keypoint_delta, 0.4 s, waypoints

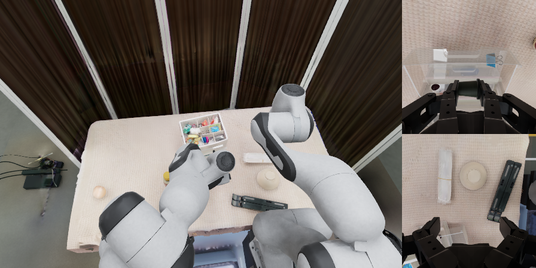R 261 860 515, -2 100 0, 6 0 -100, 85. L 18 1016 510, -15 90 42, -96 -3 -27, 28. Camera 1182, -2 83 56, 100 3 0

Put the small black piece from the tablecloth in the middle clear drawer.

L503507520533501510479498494
